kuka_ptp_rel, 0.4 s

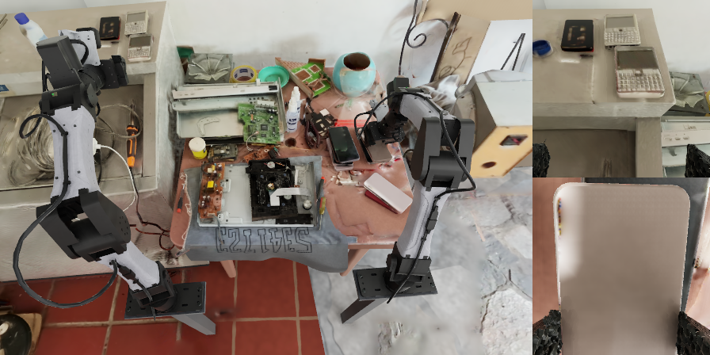R joints -8 119 92 -52 -5 -15, 436 -356 54, 20 7 -98, 12 -99 -4, 66. L joints 14 95 101 -28 13 5, 494 394 381, 93 -1 -36, 0 -100 1, 80. Camera -189 33 895, 53 -2 -85, -7 -100 -2

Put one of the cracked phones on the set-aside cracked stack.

R: PTP_REL {A1 -0.07, A2 2.15, A3 -2.45, A4 4.53, A5 -0.56, A6 -0.31}
R: GRIP(52.4)
L: GRIP(80.9)
